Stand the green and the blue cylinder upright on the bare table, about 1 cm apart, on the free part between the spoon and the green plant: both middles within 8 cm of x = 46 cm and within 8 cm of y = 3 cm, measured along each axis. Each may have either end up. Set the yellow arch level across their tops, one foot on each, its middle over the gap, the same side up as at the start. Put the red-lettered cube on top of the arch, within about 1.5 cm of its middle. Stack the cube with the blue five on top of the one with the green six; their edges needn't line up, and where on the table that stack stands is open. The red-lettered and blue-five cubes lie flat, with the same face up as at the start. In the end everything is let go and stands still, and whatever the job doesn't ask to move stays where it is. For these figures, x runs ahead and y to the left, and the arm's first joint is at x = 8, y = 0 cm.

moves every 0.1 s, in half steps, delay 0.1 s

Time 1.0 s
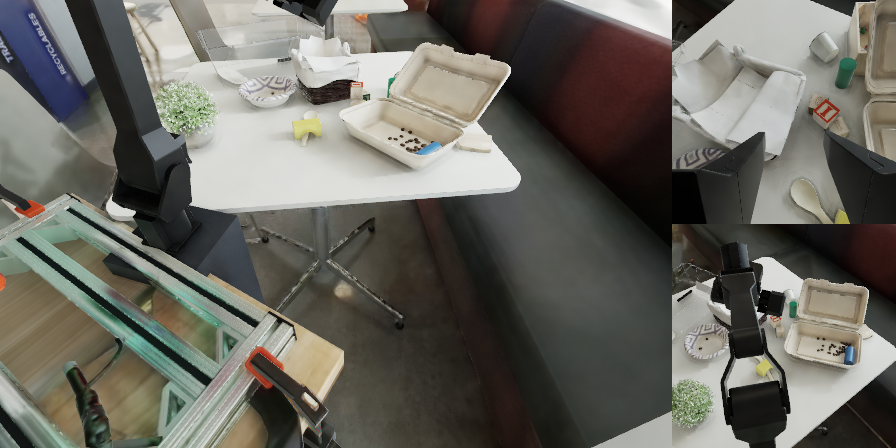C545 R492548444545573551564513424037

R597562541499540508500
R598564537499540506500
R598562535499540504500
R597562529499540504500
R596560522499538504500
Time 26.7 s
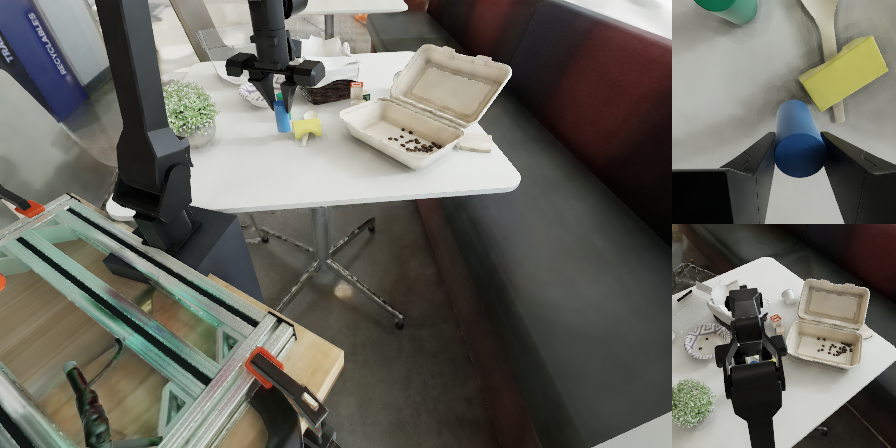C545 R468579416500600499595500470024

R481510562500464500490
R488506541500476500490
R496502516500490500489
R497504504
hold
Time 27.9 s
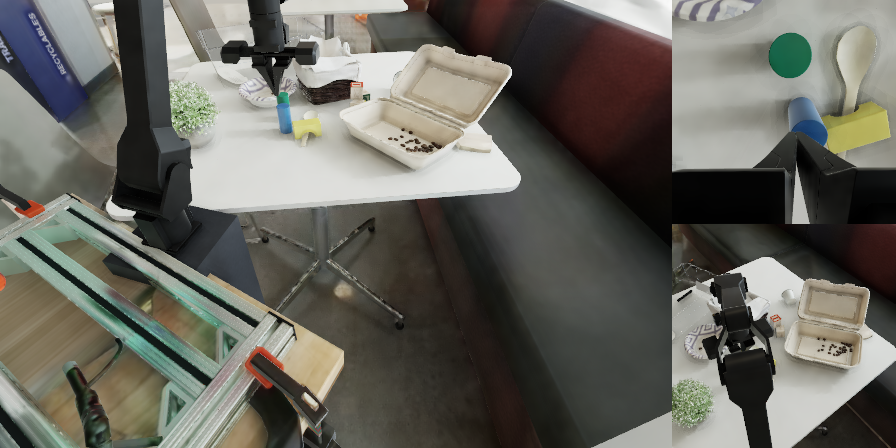C545 R466575423500600499599500489000

R507496493
hold
hold
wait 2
R500498500500500500540
R500500502500500500540
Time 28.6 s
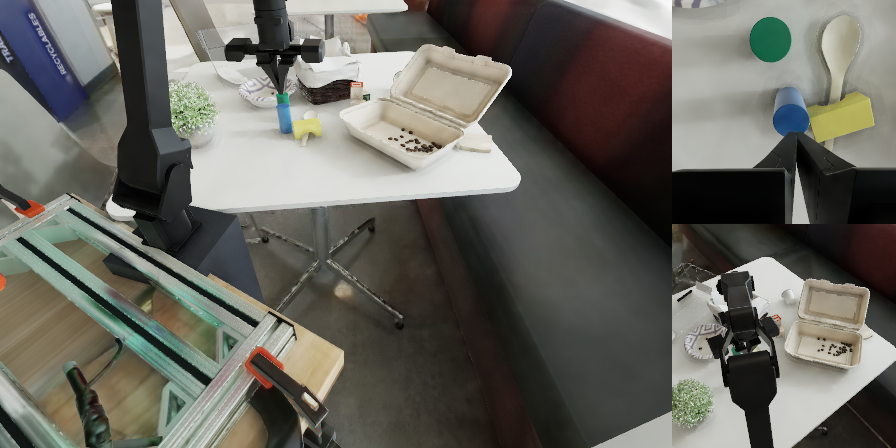C545 R468573421500600499599500490009

R500500502500500500539
R500500500500500500518
hold
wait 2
R500518500
R500534502
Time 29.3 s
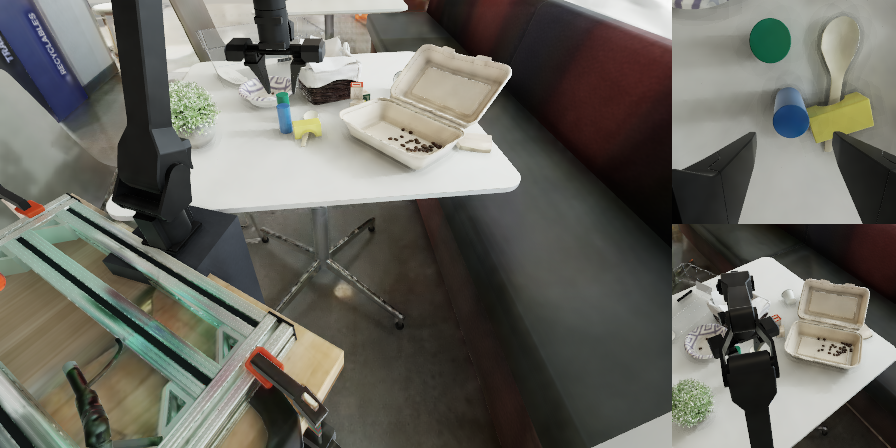C545 R468574421500600499599500490048

R500548500
R500554502
R500546500
R500530500
R500514500
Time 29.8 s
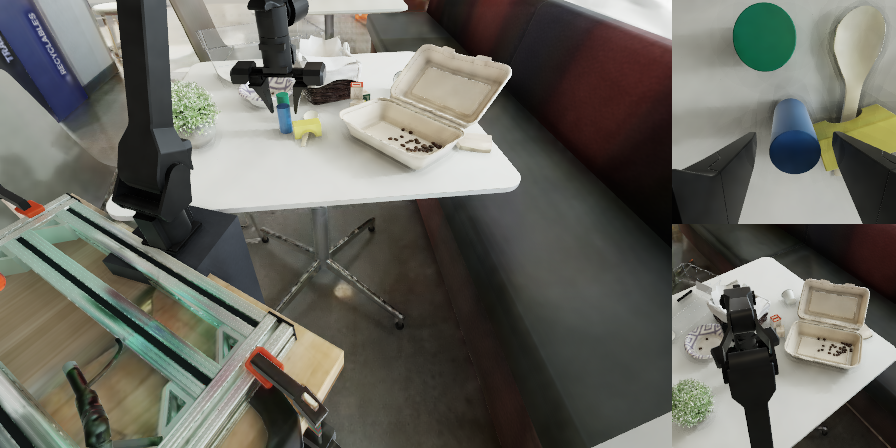C545 R468584422500600499599500490048

R500506500
hold
hold
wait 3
R500500500500500500460
R500500498498500500460
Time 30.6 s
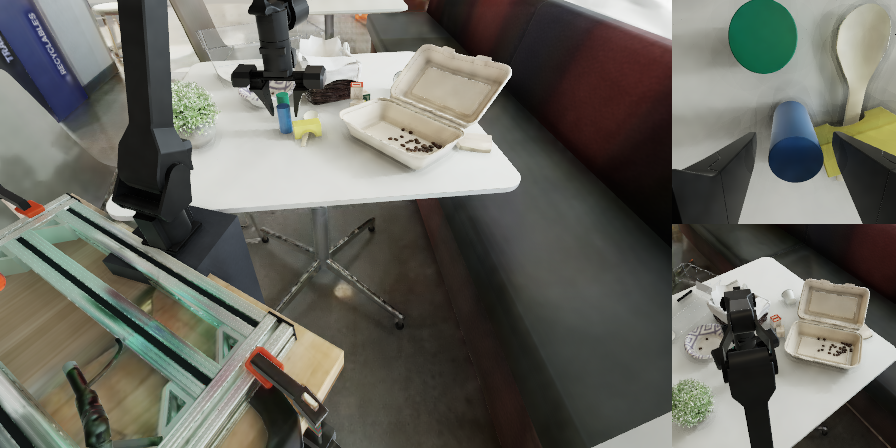C545 R468586422500600499599500490033

R500500500500500500467
R500500500500500500477
R500500500500500500478
R500498500500500500478
R493494509
R487488518
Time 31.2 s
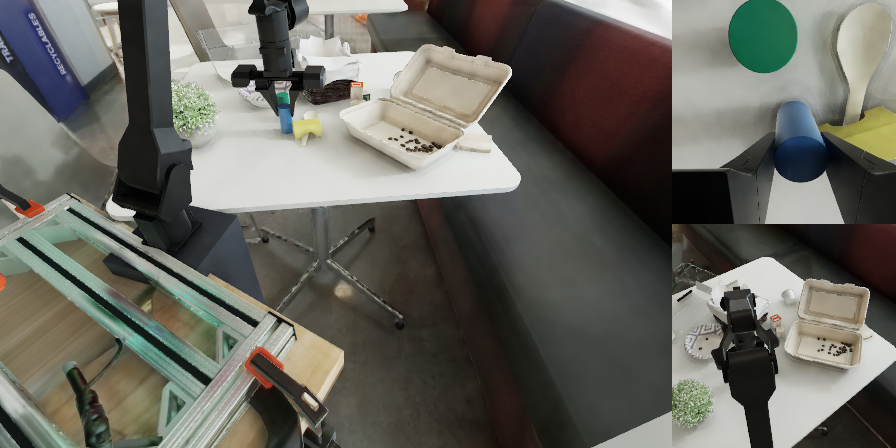C545 R468585422500600499599500489024

R480490525
R478498525
R488502514
R495500505
hold
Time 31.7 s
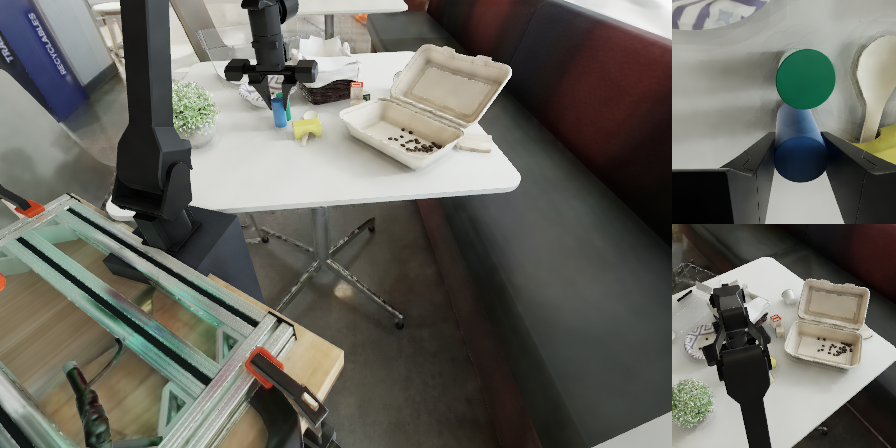C545 R464585426500600499599500489024

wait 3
R500502502
R502506502
R500508500
R500508500
R500506500
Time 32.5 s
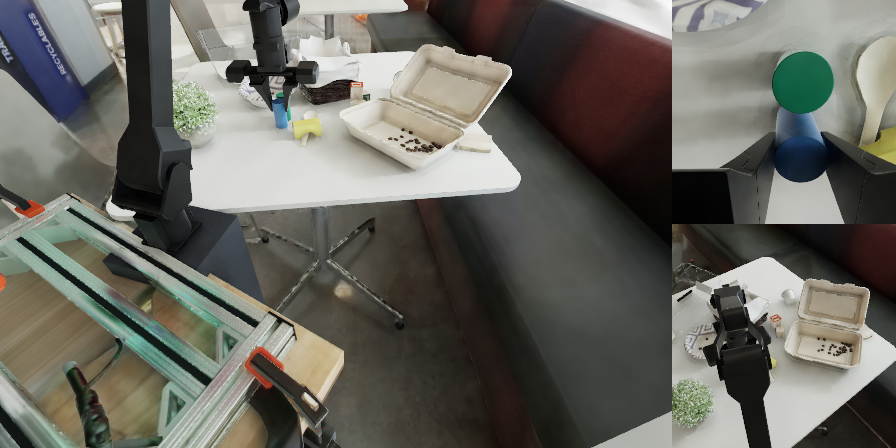C545 R465585427500600499599500489024

hold
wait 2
R500500498500500500525
R500498500500500500525
R498482500500500500523
R500464500
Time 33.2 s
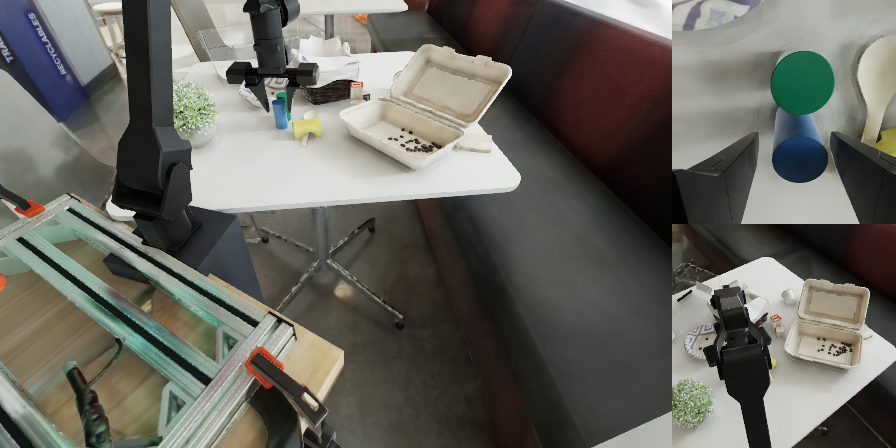C545 R465585427500600499599500489049

R509450495502520500500
R520446491500538500500
R533464485500564500500
R539480482502580500500
R542496476502590502500
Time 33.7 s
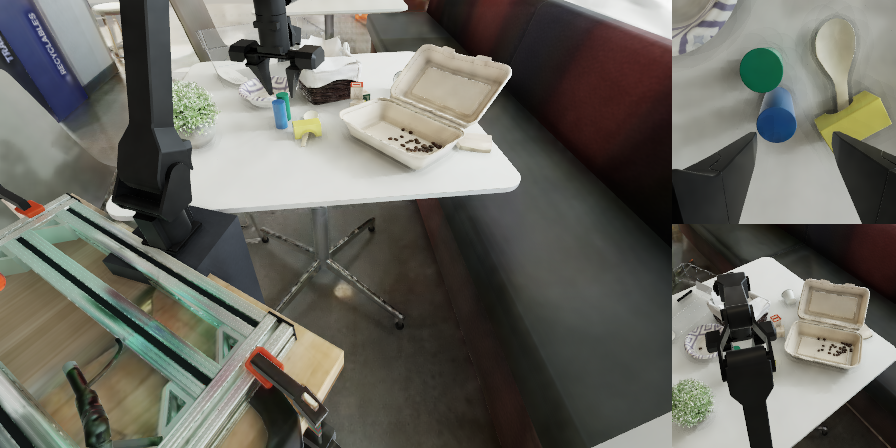C545 R470576424500600498588499452048

R542502476502590500500
R538504473500588500500
R538504475502586500500
R529502480502566502500
R520502487502550500500
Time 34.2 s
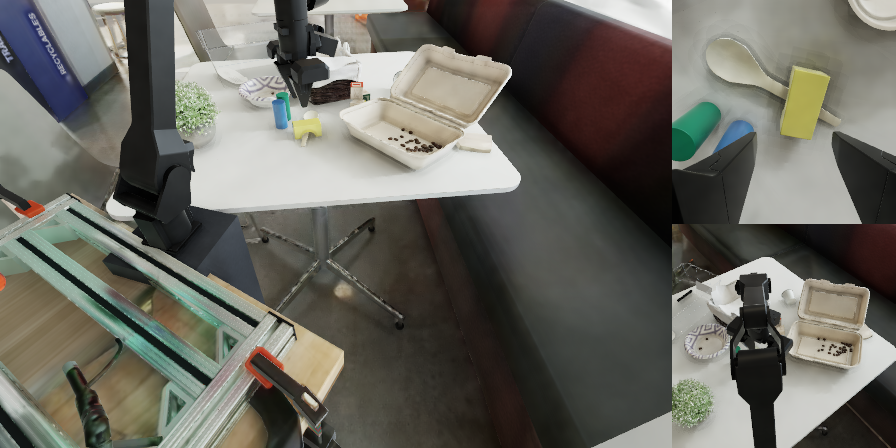C545 R480577417499600499532499405048

R511500494500524500500
R502498498500508500500
hold
hold
hold
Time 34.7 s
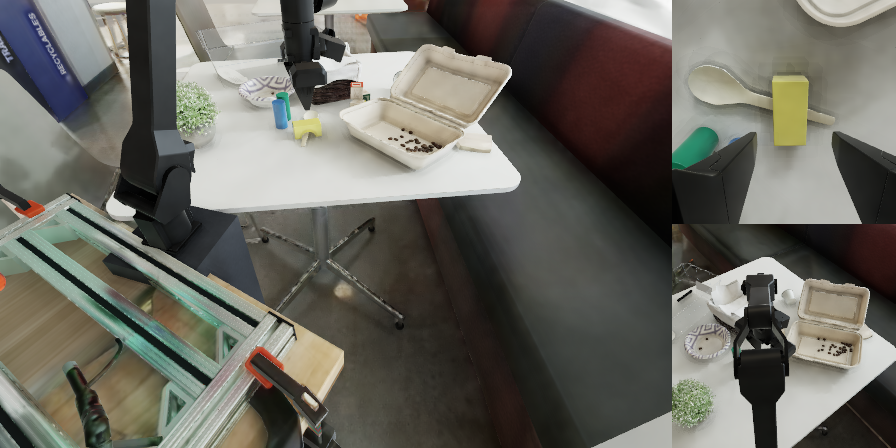C545 R481577417499600499523499403048

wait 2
R500518500
R500536502
R500552502
R500560502
R502550500
R500536500
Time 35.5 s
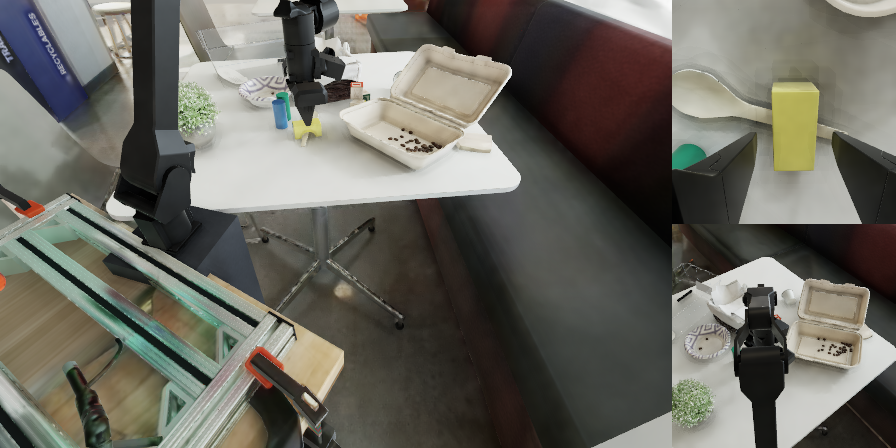C545 R481587417499600499523499403048

R500516500
R500506500
hold
hold
R500500500500500500460
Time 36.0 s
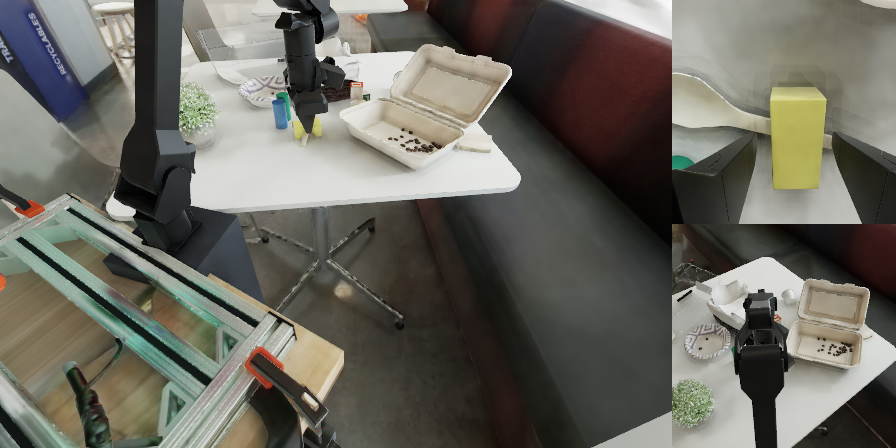C545 R481591417499600499523499403048

R498500500500500500460
R500500500500500500468
R500500500500500500476
R500500500500500500476
R500500500500500500476
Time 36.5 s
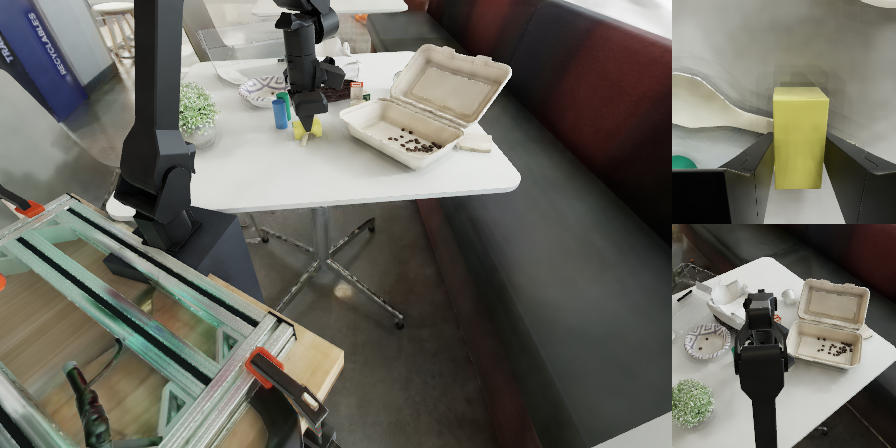C545 R481591417499600499523499403025

R500484500
R500470500
R493454507502482498490
R486444512500466498490
R475448518500442498490
R468454524500426500490
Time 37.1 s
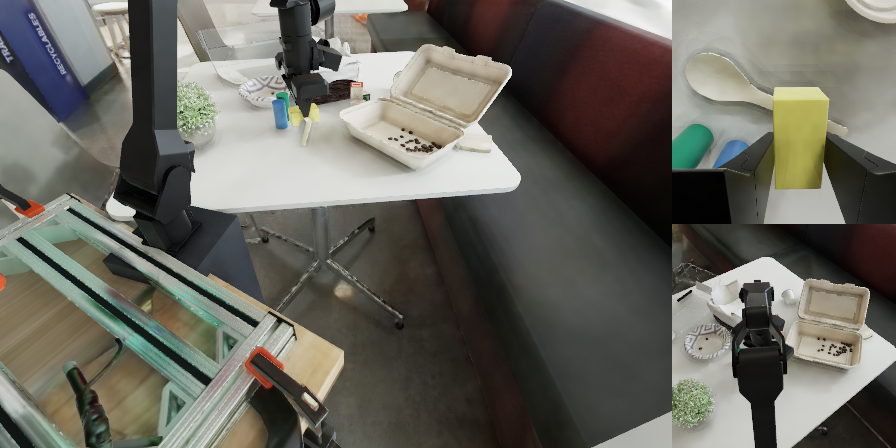C545 R478580419499600499542499409025

R464458525498418500490
R466458525498418498490
R464462525500420498490
R462466523498420498490
R467480519498430498490
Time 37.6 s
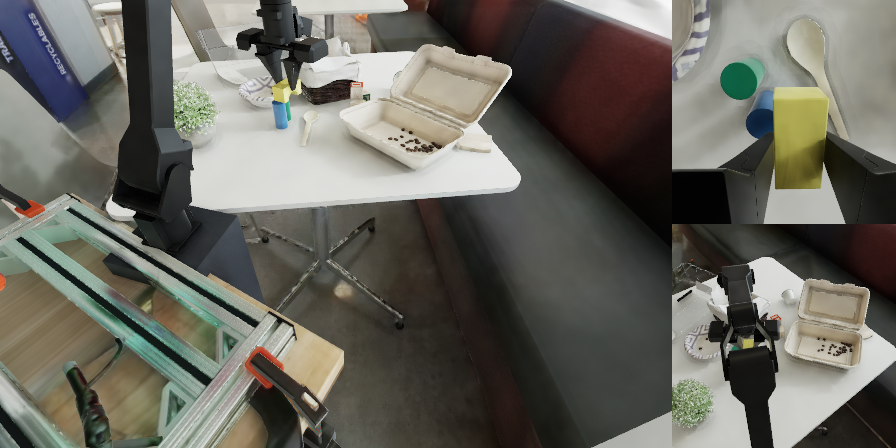C545 R470571425500600499588500453025

R473490516500442498490
R482506511500462500490
R489518508500478500490
R495514503500492500490
R498506500
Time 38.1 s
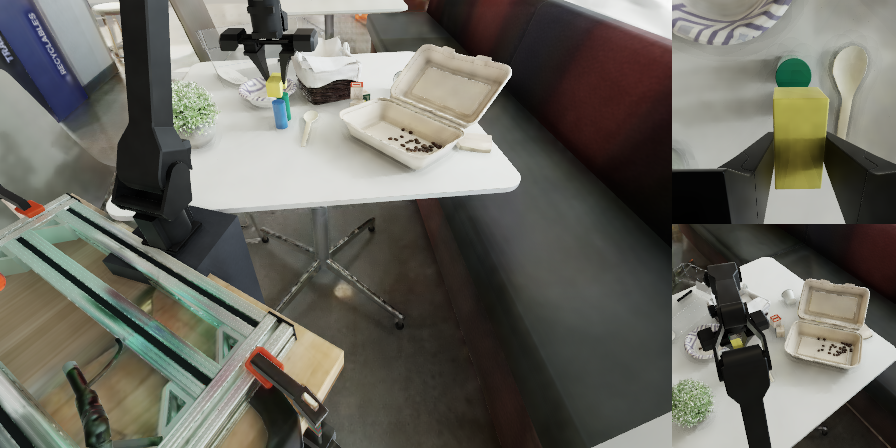C545 R465572428501600499599499489025

hold
hold
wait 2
R500504510
R503510521
R503510521
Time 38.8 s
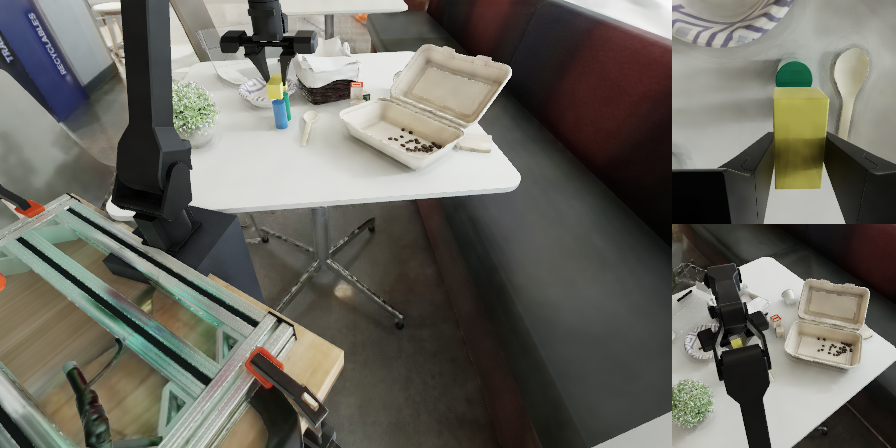C545 R465572430501600499599499489025

R502510514
R501512506
R502514502
R500512500
R500508502
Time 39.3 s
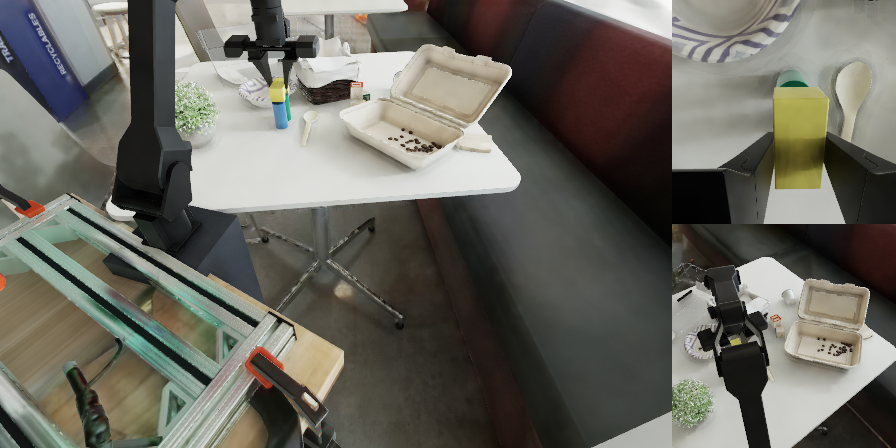C545 R465575432501600499599499489025

R500504500
hold
hold
hold
R500500500500500500525
R500498500500500500525
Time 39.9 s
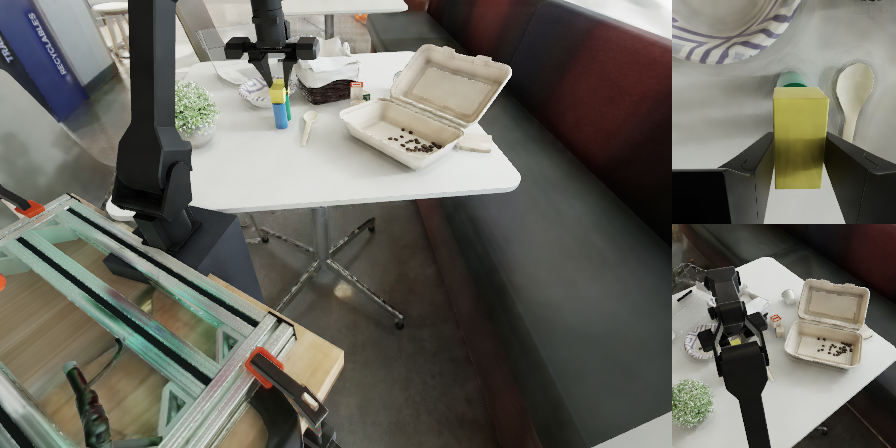C545 R465576432501600499599499489026

R500482500500500500523
R500468500
R517462511506500501500
R534464519512498504500
R567482536521498505500
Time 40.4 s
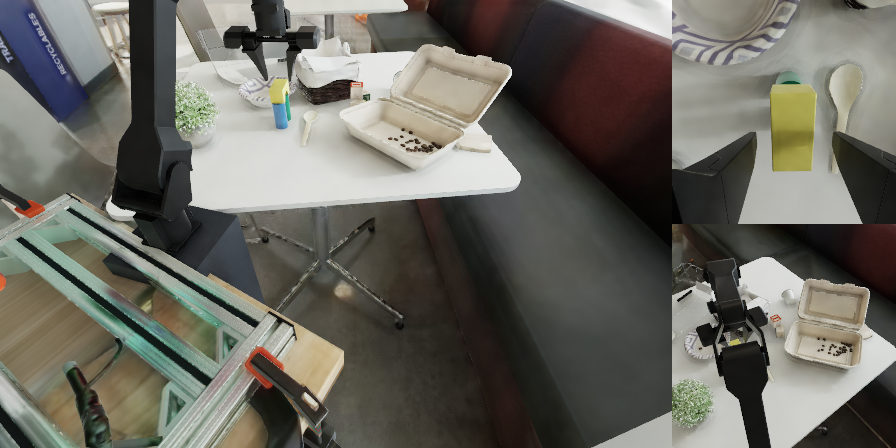C545 R467570433500600501599500489048

R592498546528496504500
R610506547532496501500
R617506544533496499500
R616506536533496497500
R615506531531496493500
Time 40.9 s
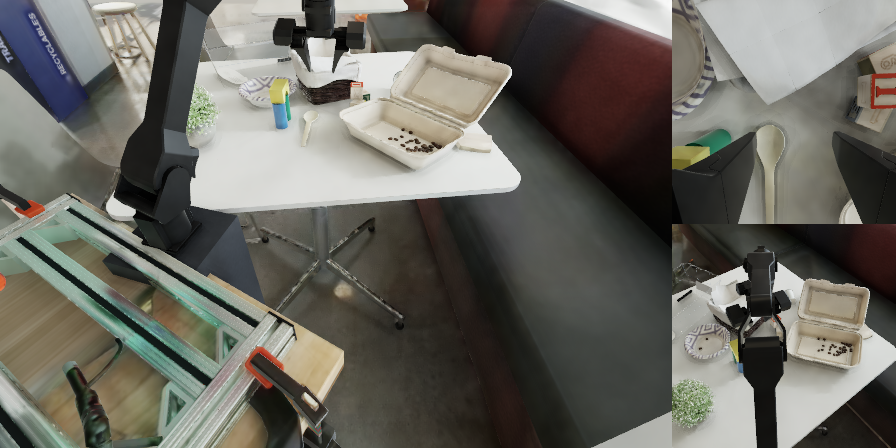C545 R495570444498596528600504492048

R592502520524496491500
R569502512517496492500
R533498507509498497500
R510498503
hold
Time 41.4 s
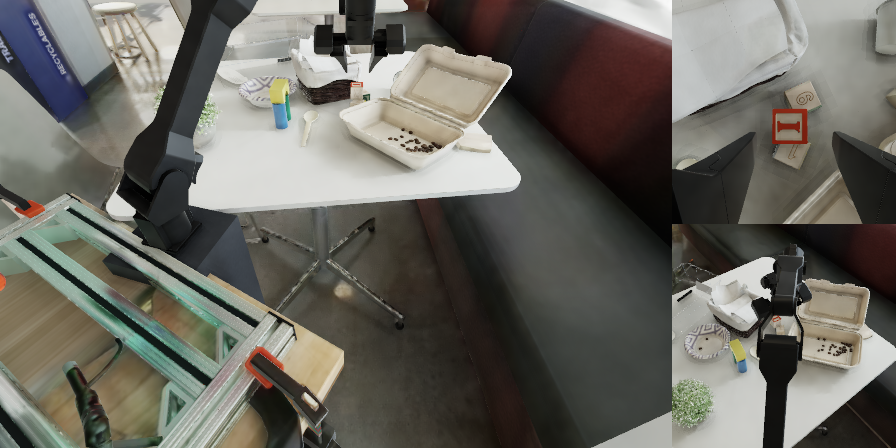C545 R509571447501592540600501495048

hold
hold
hold
R504516503
R503536507
R500552510
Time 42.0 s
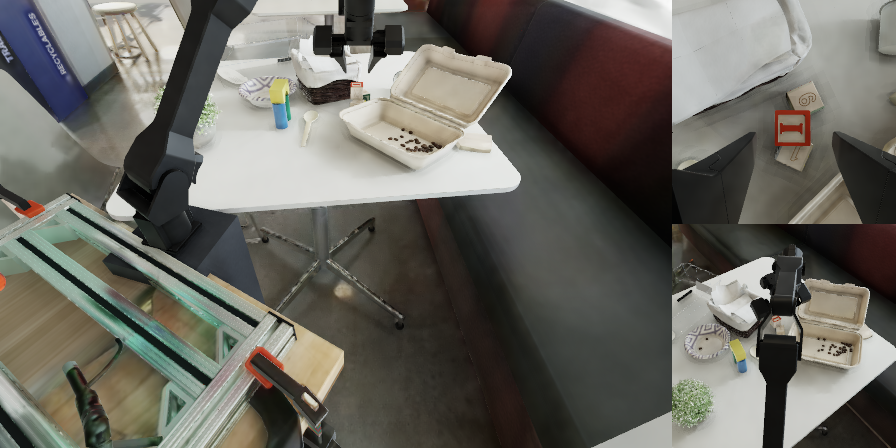C545 R509573447501592540600501495048

R500560514500500500500
R500548512
R499534508
R499518504
R500506502
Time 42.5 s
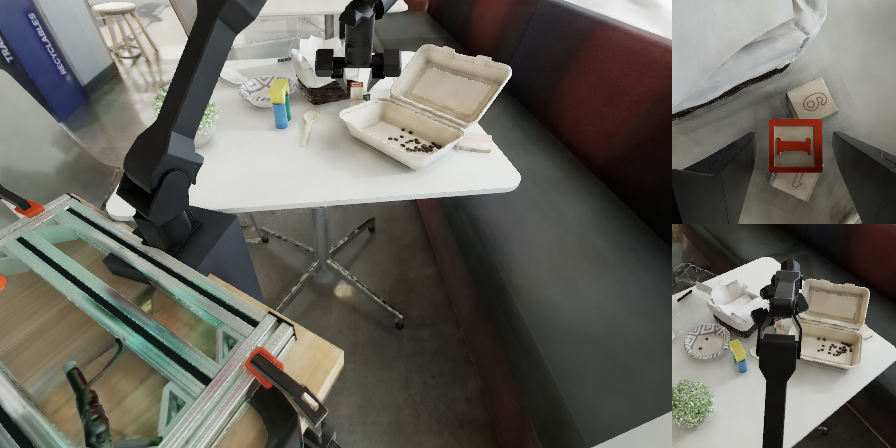C545 R510584449501592540600501495048

hold
hold
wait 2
R498500502500500500460
R500500500500500500460
R500500500500500500467
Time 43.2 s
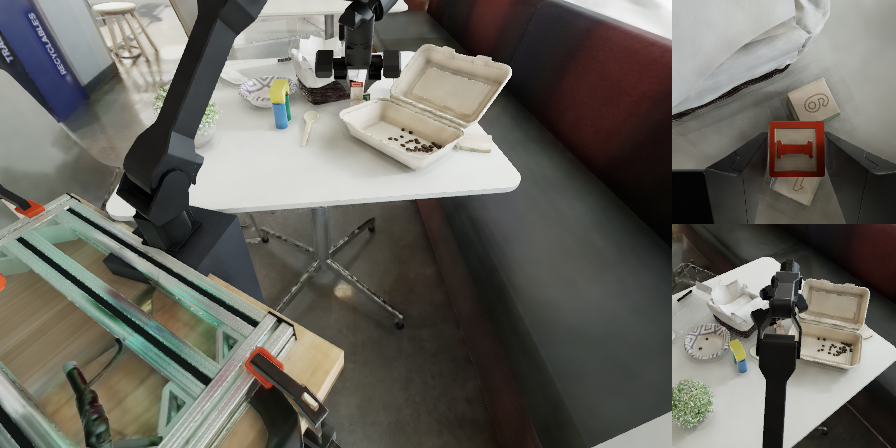C545 R509585450501592540600501494029

R502500500500500500476
R500498500502500500477
R500502500500500500477
R499484496
R499466492
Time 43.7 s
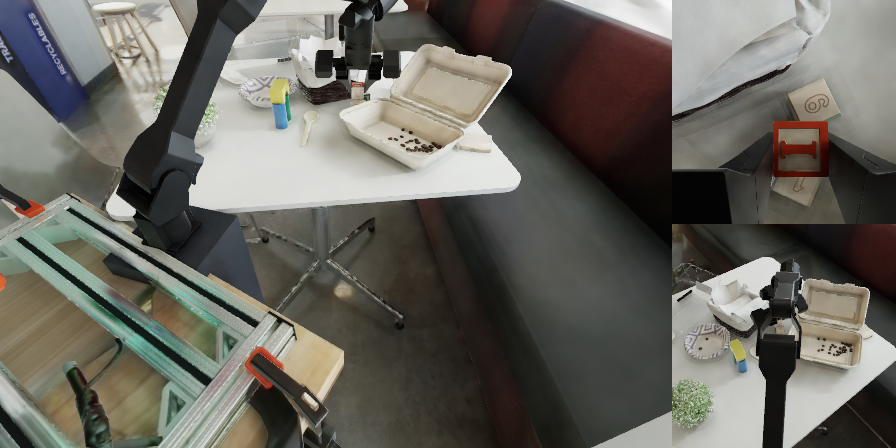C545 R509584450501592540600501494025

R473452480
R446448472
R407456458500502500490
R386462451
R376466447500504500490
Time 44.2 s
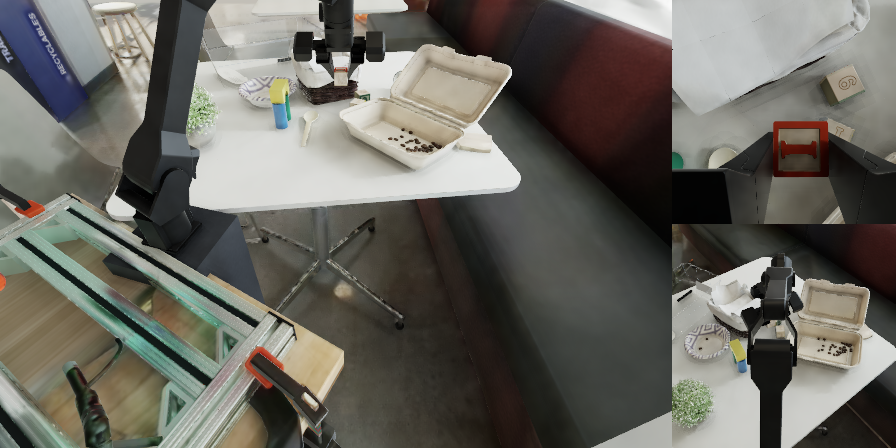C545 R493572441502592540600501493025

R376468447500506500490
R388476451
R403482457500504502490
R434490470
R455496479502502500490
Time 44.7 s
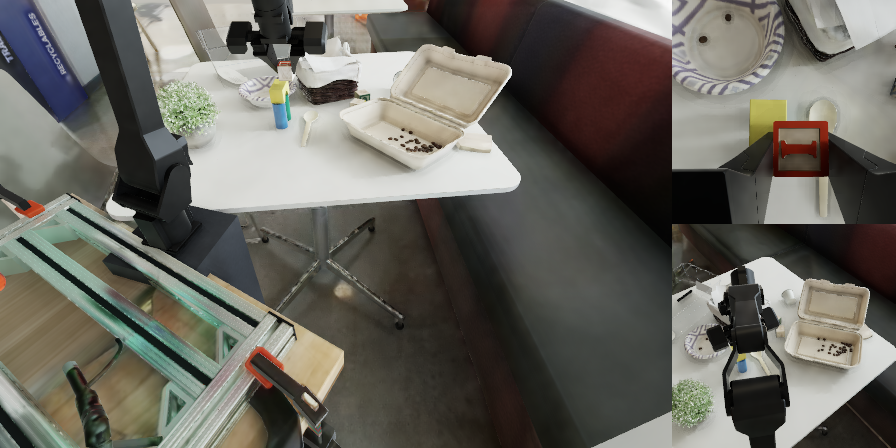C545 R467566431503592540600501490025

R479498489
R492500497
hold
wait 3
R502504512
R505510523
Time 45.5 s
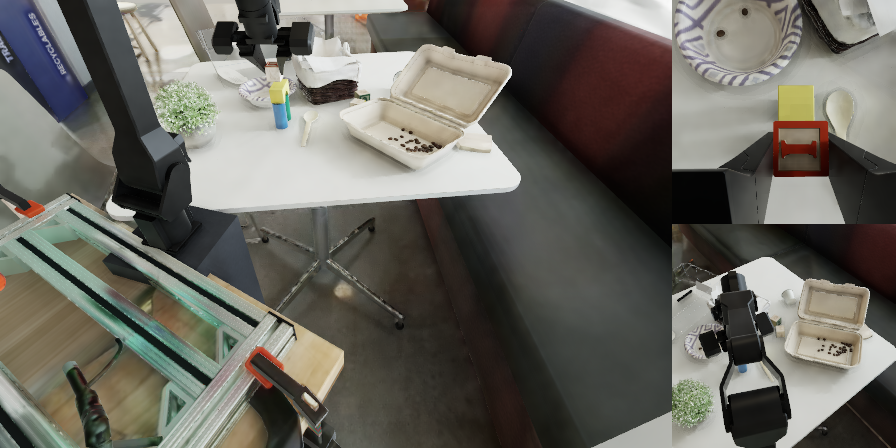C545 R465566430504591540599501490025

R505512521
R504514515
R501514506
R502514502
R500512500
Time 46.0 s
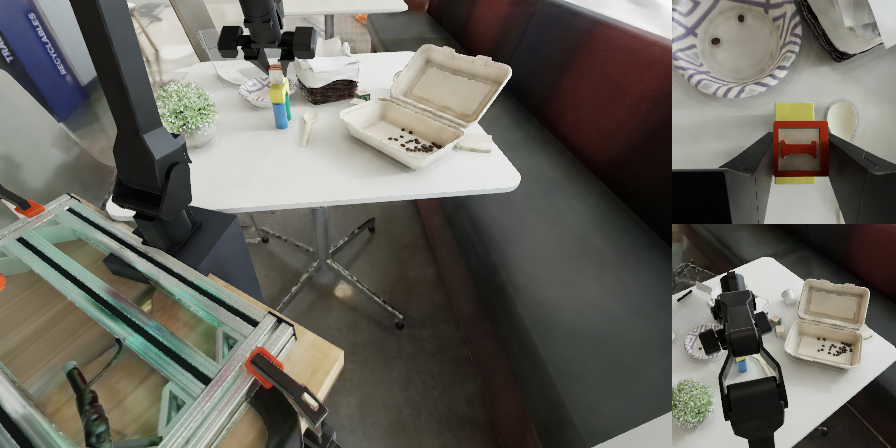C545 R465569433503591541599501490025

R500510500
R500506500
hold
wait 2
R500498500500500500537
R500498500500500500537
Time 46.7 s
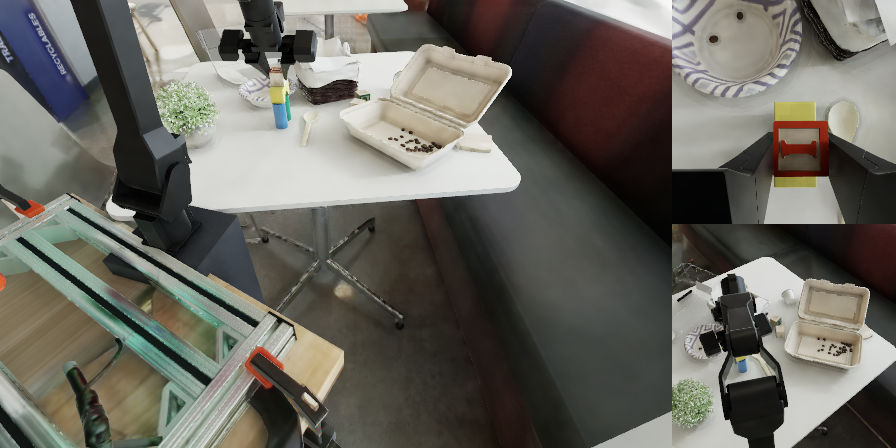C545 R465570433504591541599501490026

R500484498500500500533
R499468494500500500511
R503440492
R508422489
R531438499500494500500
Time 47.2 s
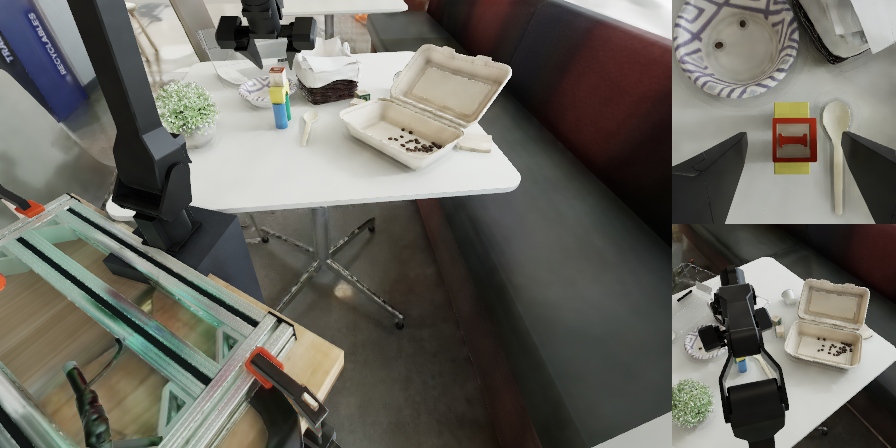C545 R466560432504591540599501489060

R549466509498488500500
R577514524498484500500
R594544532500480500500
R604562532502478500500
R609560527504480501500
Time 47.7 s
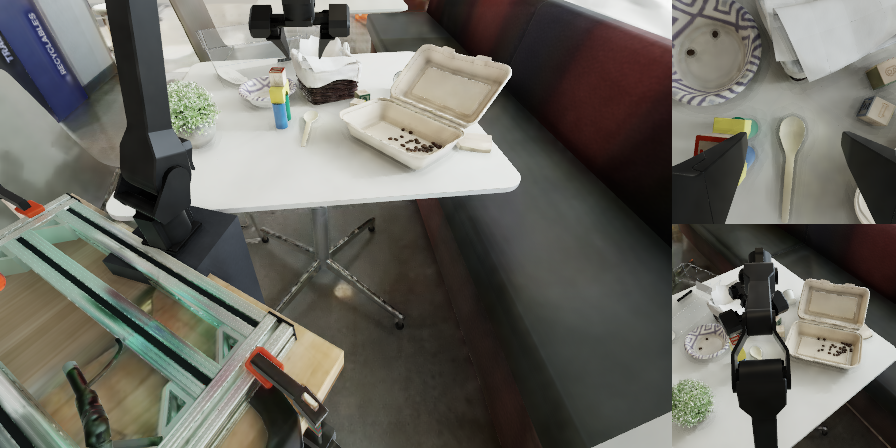C545 R483562437498592540600501501060

R608556520506482499500
R609554516508482499500
R583542510506486499500
R562532505506490499500
R530514502
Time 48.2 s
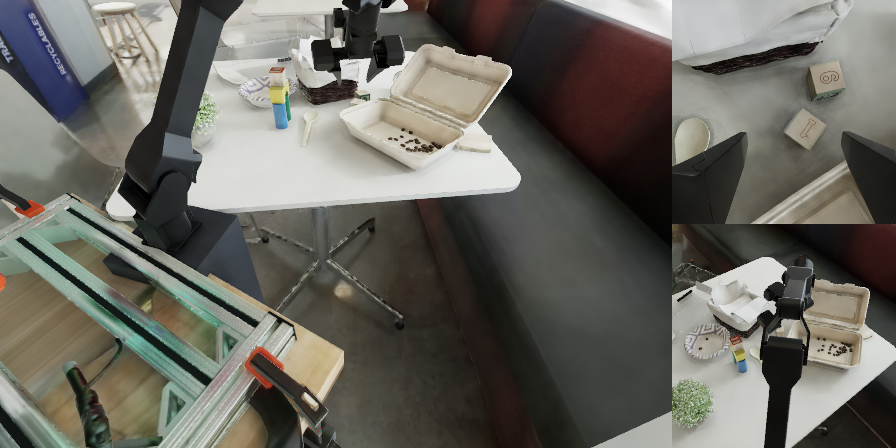C545 R509576441492589544599501516060

R508504501
hold
hold
hold
hold
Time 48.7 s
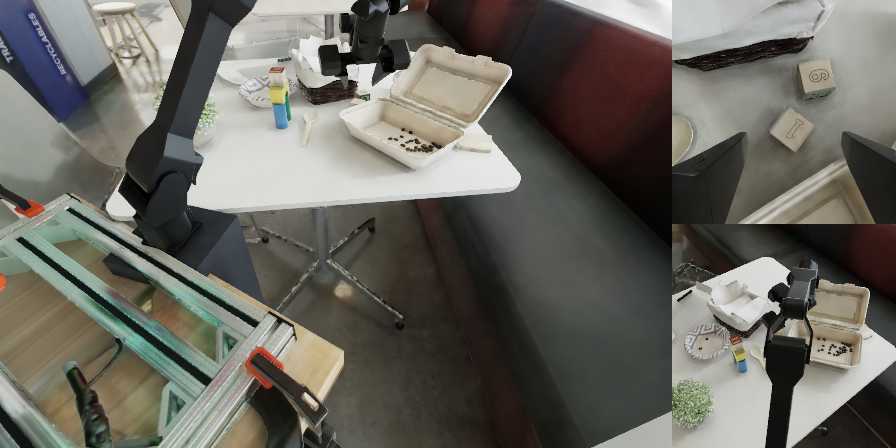C545 R510577441491589545599501517060

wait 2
R499514508500490500494
R500532514500480500494
R500546514498480500500
R498552512498486500500
R499544508
R501536506
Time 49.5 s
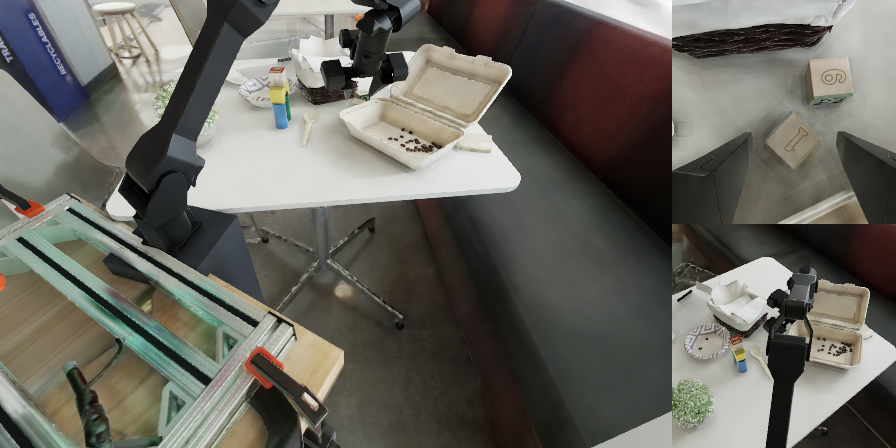C545 R510587443486589543596501528054

R499524504
R500518502
R500510502
R500506500
R500504500
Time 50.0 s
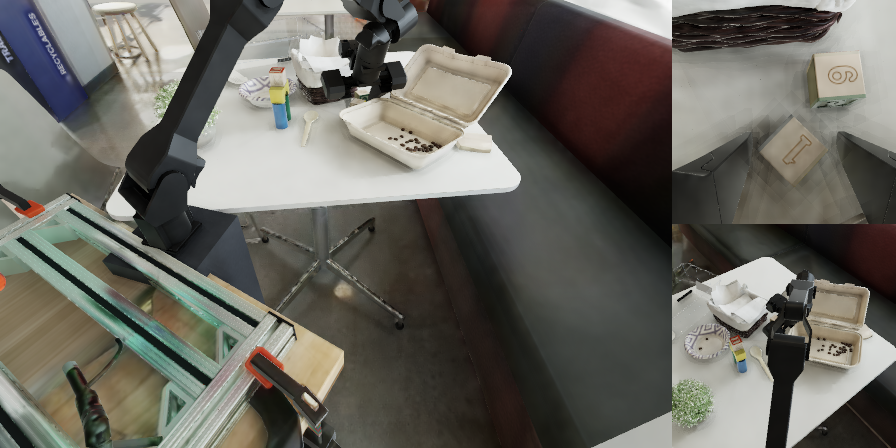C545 R510590444486589544596501529054

R498504498
hold
R498504498
hold
hold
R500502500500500500460
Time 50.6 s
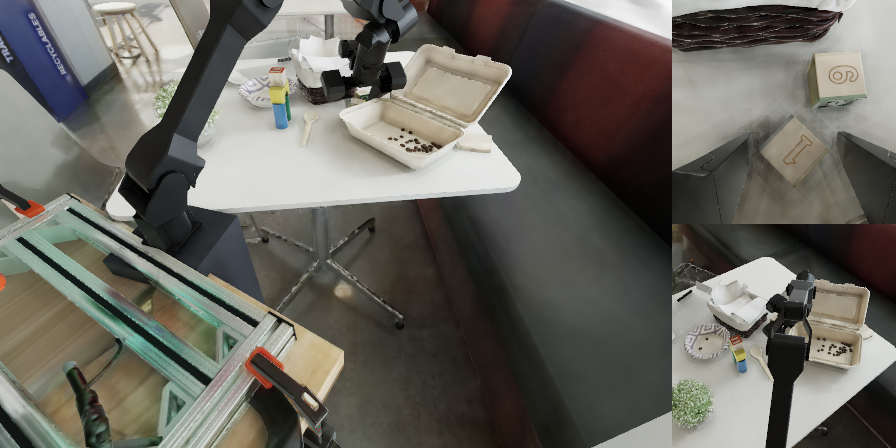C545 R510590444486589544596500529054

R500504500500500500460
R500500500500500500462
R500502498500500500465
R500500500500500500465
R500502500500500500465
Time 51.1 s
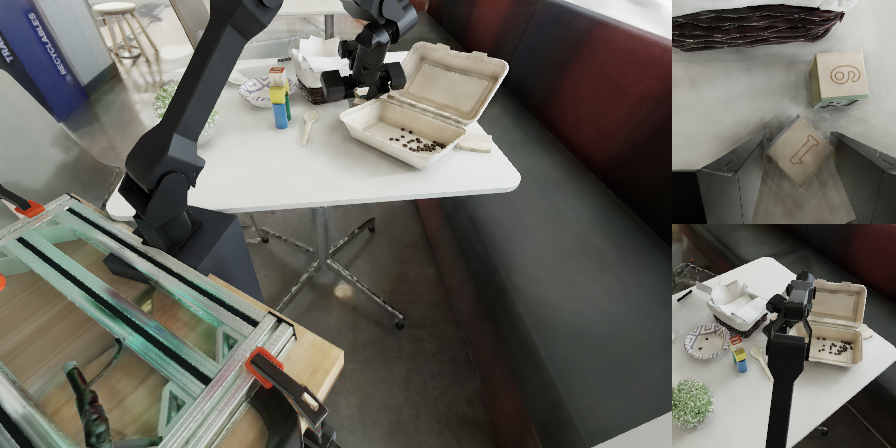C545 R509590444486589544596501529037

R502480498
R501464494
R506442503500510500490
R510422512500518498490
R515442535500536498490
R514472555502548500490
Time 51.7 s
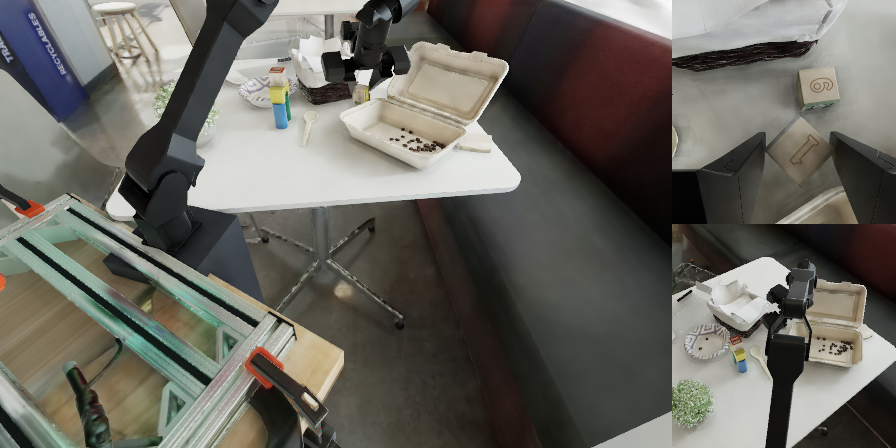C545 R511579446492590544599501517037

R511494548502542500490
R509500536504528501490
R506498517504512499490
R501496506
R500494502
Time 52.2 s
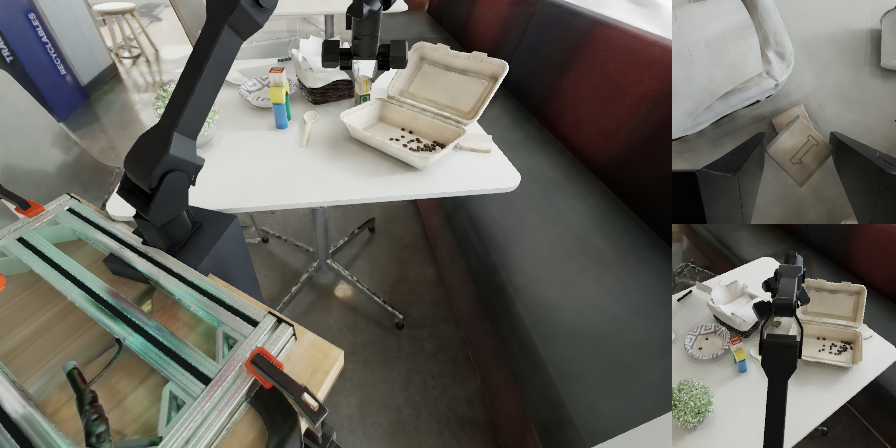C545 R513580453501589545600501494037

R502494500
R500494502
R502494502
R502494502
hold
hold
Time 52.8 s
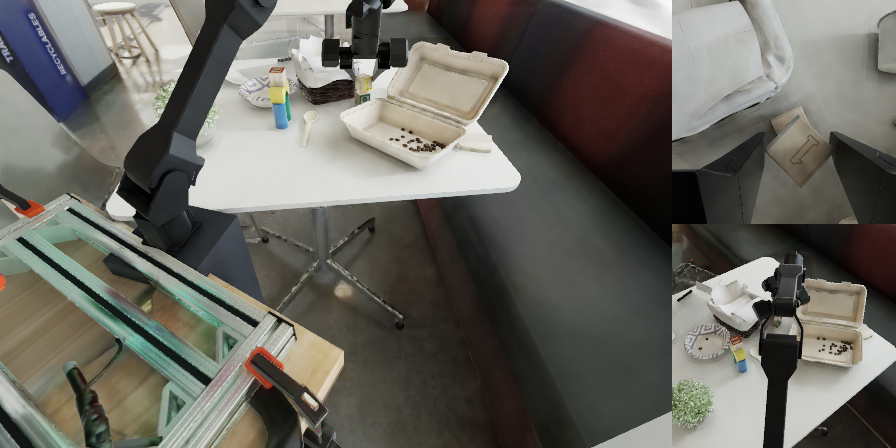C545 R513579454502589545600501494037

hold
R499504510500500502490
R501510522499500504490
R499512522
R498516514
R501514508
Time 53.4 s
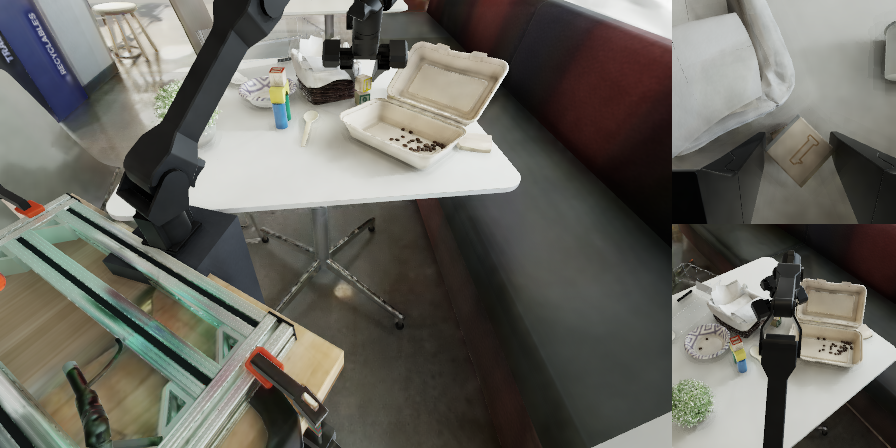C545 R513581457500589545600502495037

R499512504
R500510502
R500508502
R500506500
R498504500
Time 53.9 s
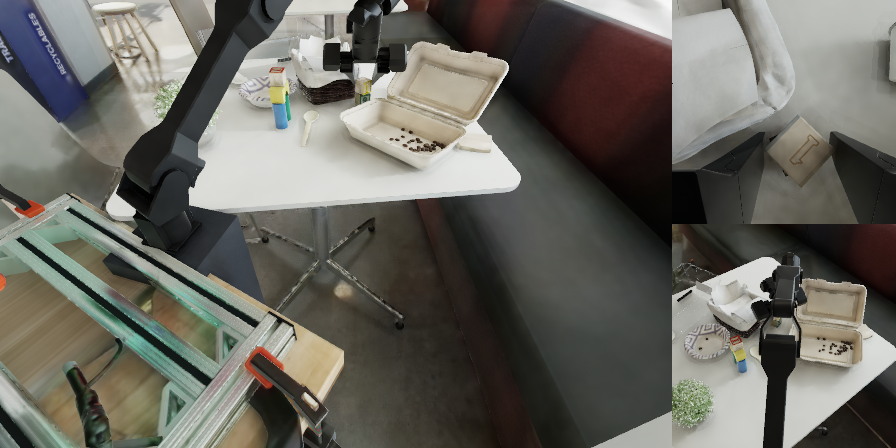C545 R513583458501589546600502495037

R500506498
R500506500
hold
hold
hold
